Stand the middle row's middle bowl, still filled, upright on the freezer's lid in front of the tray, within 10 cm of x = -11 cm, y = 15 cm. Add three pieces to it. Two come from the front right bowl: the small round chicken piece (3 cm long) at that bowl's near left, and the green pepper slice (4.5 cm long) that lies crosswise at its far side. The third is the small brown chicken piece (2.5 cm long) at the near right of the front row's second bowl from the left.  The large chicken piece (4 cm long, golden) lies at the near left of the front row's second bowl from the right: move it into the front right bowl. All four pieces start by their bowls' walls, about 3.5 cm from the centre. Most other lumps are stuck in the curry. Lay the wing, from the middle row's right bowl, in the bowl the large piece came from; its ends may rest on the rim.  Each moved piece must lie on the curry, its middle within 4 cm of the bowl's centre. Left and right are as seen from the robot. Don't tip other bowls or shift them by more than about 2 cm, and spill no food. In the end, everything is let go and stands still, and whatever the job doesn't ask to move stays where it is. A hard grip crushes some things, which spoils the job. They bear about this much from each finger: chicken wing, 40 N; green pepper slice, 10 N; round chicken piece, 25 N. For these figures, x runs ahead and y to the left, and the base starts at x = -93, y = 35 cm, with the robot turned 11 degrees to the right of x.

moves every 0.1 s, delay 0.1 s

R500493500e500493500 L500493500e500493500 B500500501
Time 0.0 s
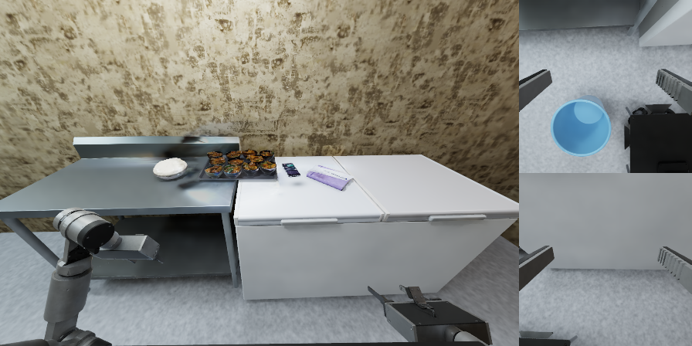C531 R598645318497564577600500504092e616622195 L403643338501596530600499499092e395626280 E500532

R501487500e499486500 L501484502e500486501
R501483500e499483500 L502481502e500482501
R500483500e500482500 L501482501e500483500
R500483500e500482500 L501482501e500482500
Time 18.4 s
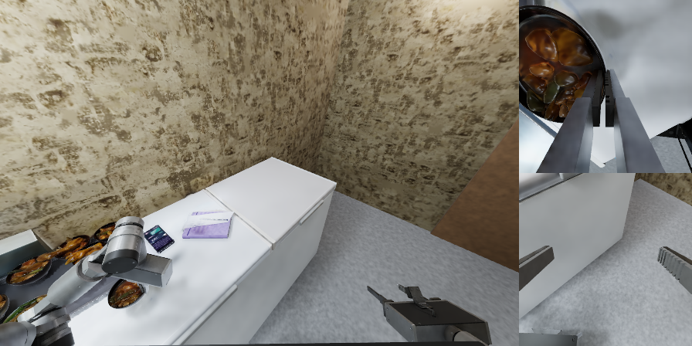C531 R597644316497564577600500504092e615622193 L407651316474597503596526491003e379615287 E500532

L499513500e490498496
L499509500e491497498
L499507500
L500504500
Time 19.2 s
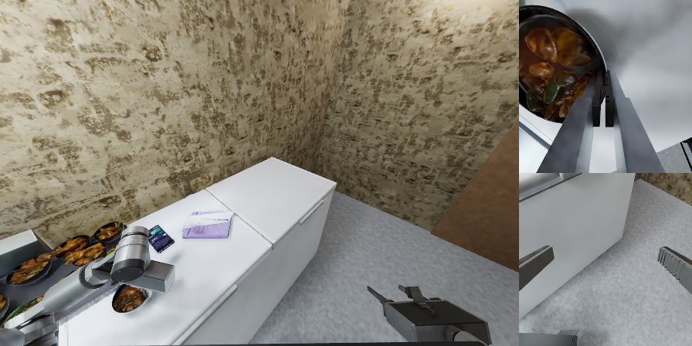C531 R597644316497564577600500504092e615622193 L407657316474597503596526491003e376616285 E500532

L500499500500500500511
L500500500500500500505
hold
hold
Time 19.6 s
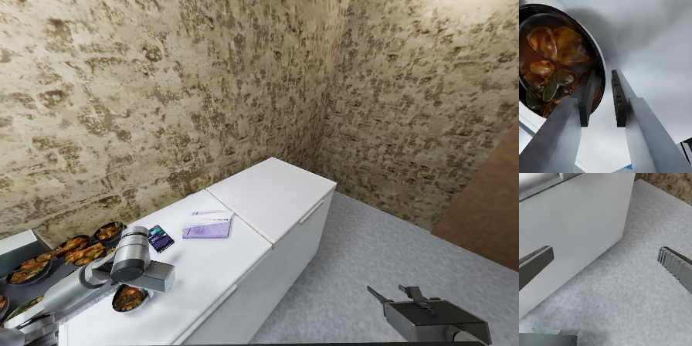C531 R597644316497564577600500504092e615622193 L407657316474596503596526491014e376616285 E500532

hold
L502493499
L503487499
L503475502500501499510
L502465505500501498510
L481475517498505494500
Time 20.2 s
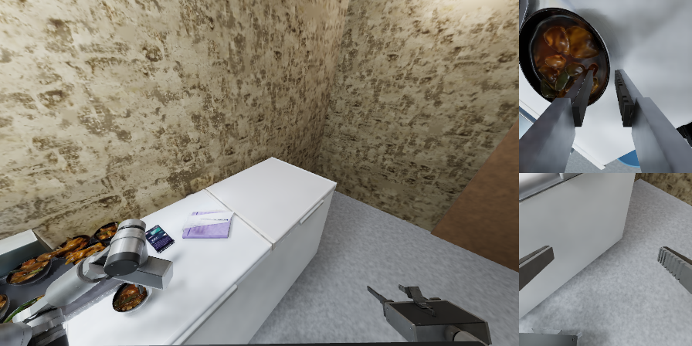C531 R597644316497564577600500504092e615622193 L408649316474597502596526490022e376613287 E500532

L460487528496509489500e442466493
L450491531497508488500e438464484
L448492532497508488500
L448494532496508488500
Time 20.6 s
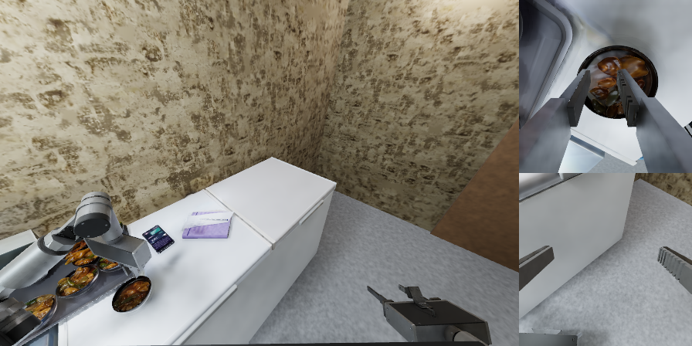C531 R597644316497564577600500504092e615622193 L391643327490600499597509476024e360602286 E500532

L448494532496507488500
L449493532497507488500
L450492532497508488500
L451493532497508488500
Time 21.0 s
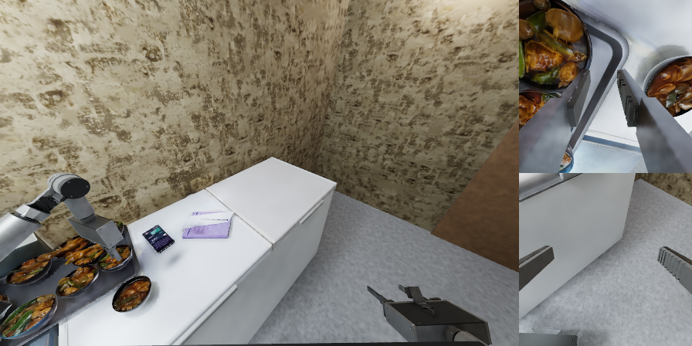C531 R597644316497564577600500504092e615622193 L368642341509599493592489463024e350589284 E500532

L452493532497508488500
L469509522498505492500
L483525513499502496500
L494523506
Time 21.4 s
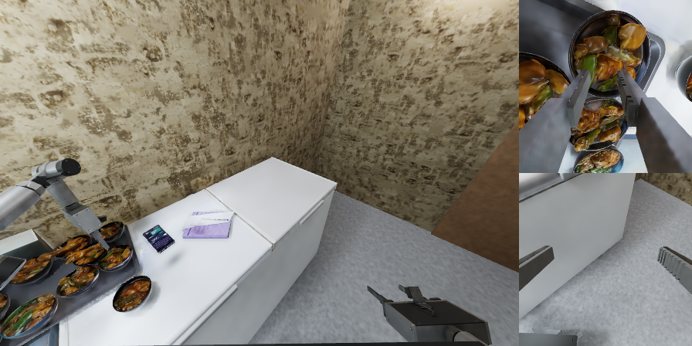C531 R597647311497564577600500504092e616625188 L352647345522597487586474455024e354579289 E500532

L500515503
L500508501
hold
hold
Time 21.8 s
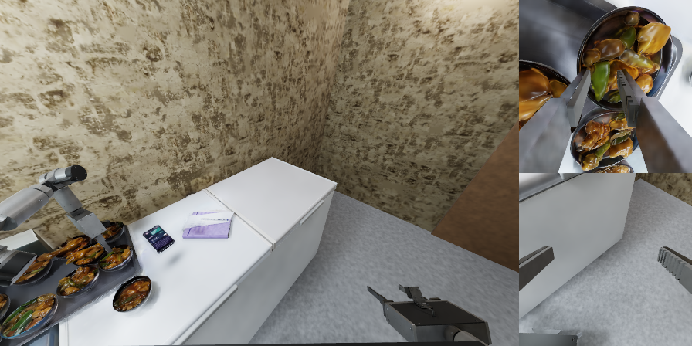C531 R597647311497564577600500504092e616625188 L351653346523597487585474455024e357579291 E500532

hold
L501503498500499500500
L502507496500497500500
L502508496
L501506498
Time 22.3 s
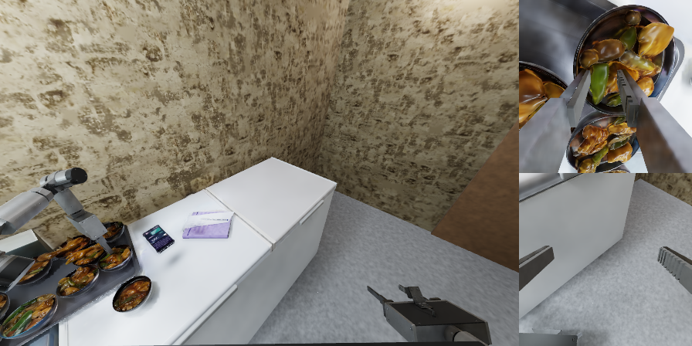C531 R597647311497564577600500504092e616625188 L352655346523597488586474456024e356581290 E500532

L501503498
L502500497499500498500
L503500496
L503500496499500498500
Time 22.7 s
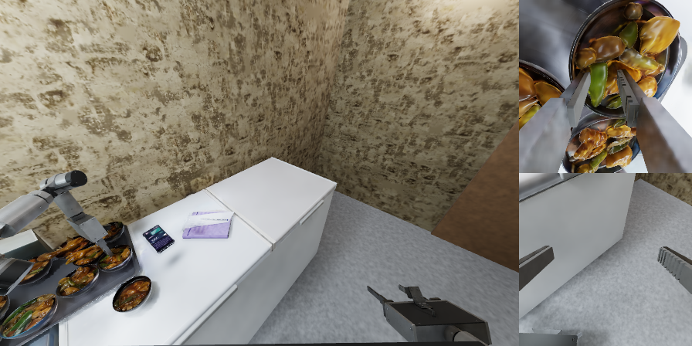C531 R597647311497564577600500504092e616625188 L352656345524596487586473457024e356582289 E500532

L502500498
hold
hold
hold
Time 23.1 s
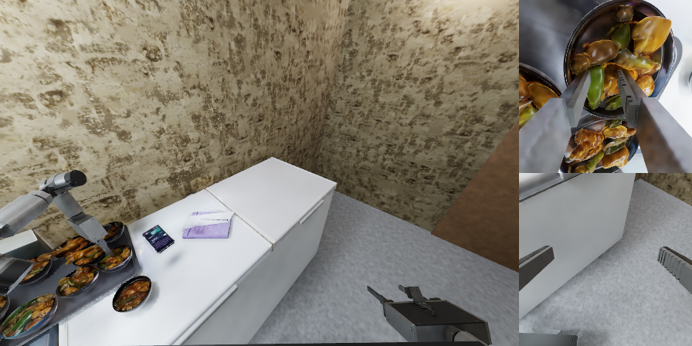C531 R597647311497564577600500504092e616625188 L353656344526596487586471457024e356582289 E500532

L499498500501495501500
L497496500501491502500
L495498500500494502500
L495499501501499502500
L497499501
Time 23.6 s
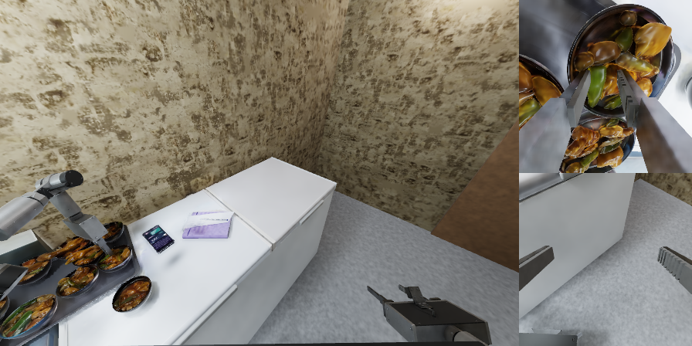C531 R597647311497564577600500504092e616625188 L352655344525596490589473464024e354584287 E500532

hold
hold
hold
L499501499500498500500
L497501497500496500500
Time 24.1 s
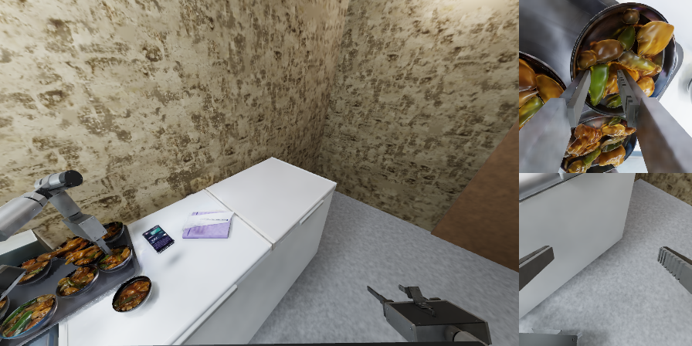C531 R597647311497564577600500504092e616625188 L351655344524597490590474464024e353584286 E500532

L498503498
L500504499
L502502499499500499500
L503501498
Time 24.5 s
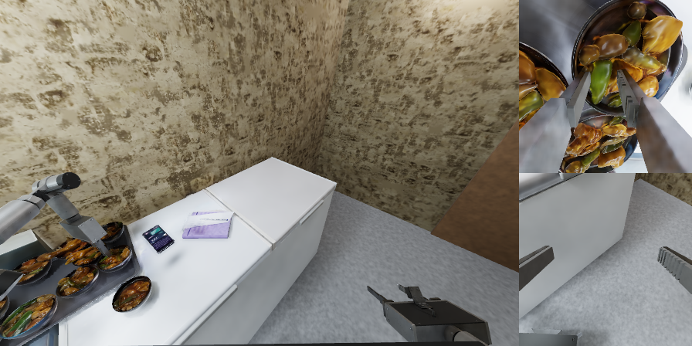C531 R597647311497564577600500504092e616625188 L351656343524597490591474467024e353585285 E500532

L504500497499500498500
L504500496
L503500498
hold
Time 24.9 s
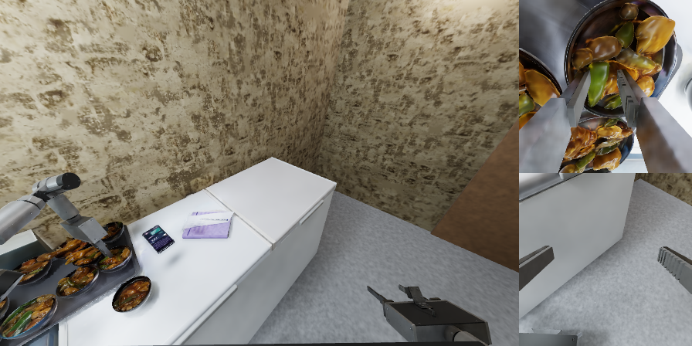C531 R597647311497564577600500504092e616625188 L352657343526596490590472467024e353585285 E500532

hold
hold
L497499500499499496500
L494498501498497493500
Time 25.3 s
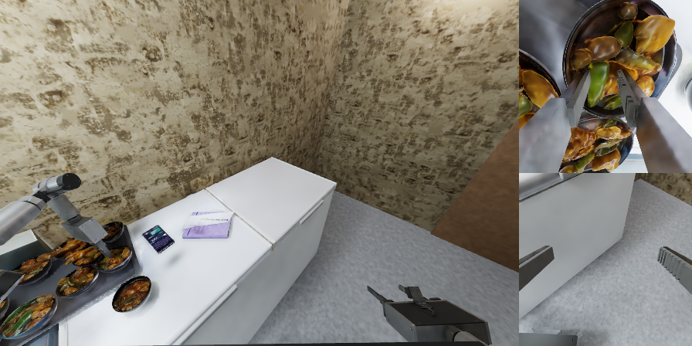C531 R597647311497564577600500504092e616625188 L352657343527596490590471467024e353584286 E500532

L496499502498498494500
L499501502498500494500
L501502502499500496500
Re499491494 L502503503e507488507
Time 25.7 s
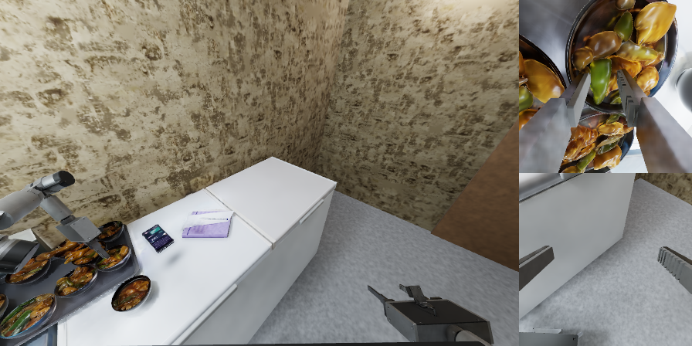C531 R596643316497564577600501504092e615623195 L350653347537592487587461470024e358571300 E500532

Re499487493 L501503501e502493501
R501497500e498487494 L501504500e502496501
R500498500e498487494 L500503500
Re497482490 L499503500e503496500
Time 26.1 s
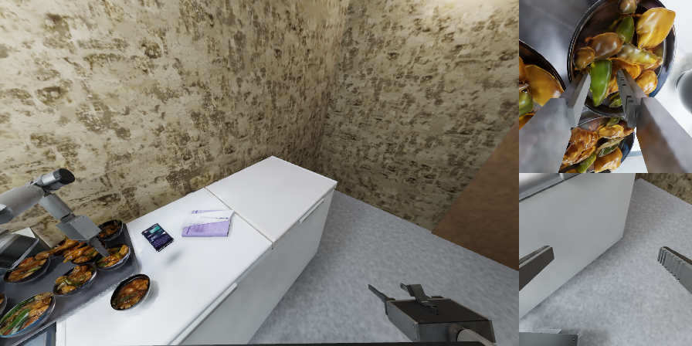C532 R594643316497564577600501504092e613626195 L348653348537592487587461470024e357569301 E500532

Re497480490 Le499498497
Re497480489 L500502499e502496499
Re497479489 Le503494501
Re497479489
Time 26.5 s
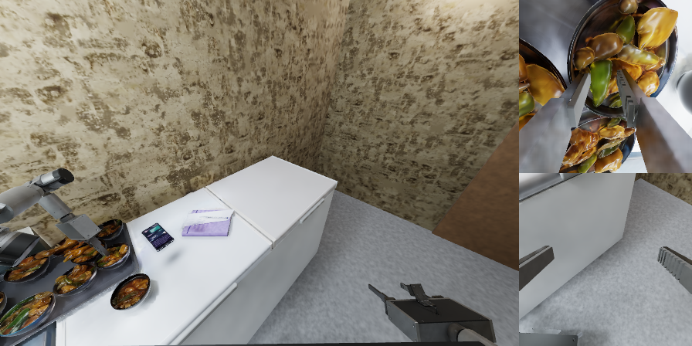C532 R594643315497564577600501503092e613626195 L348653348537592488587461470024e357568301 E500532

Re496479488
Re496479488
Re496479488
Re496479488
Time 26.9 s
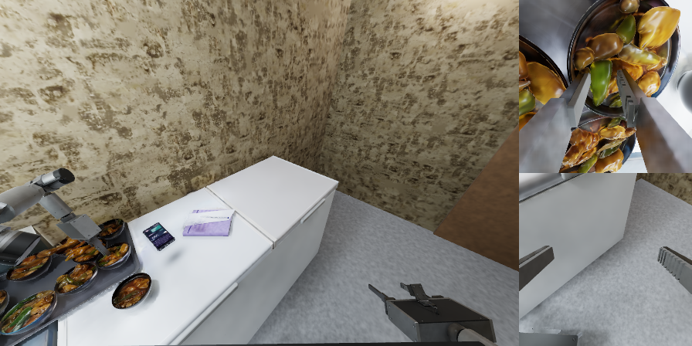C532 R594643315497564577600501503092e613626195 L349653348537592488587461469024e358568301 E500532

L500501499500500500495
L500501499500500500495
L500501500500500500494
L500501500500500500494
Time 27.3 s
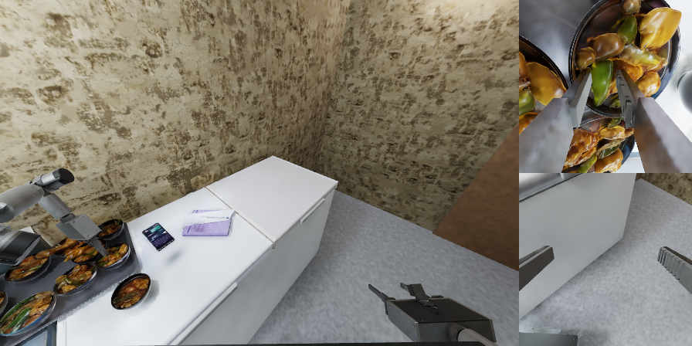C532 R594643315497564577600501503092e613626195 L348653348537592488587461470021e358568301 E500532

L500501499499500500495
L500501500500500500494
L500501500500500500495
L500501500500500500495
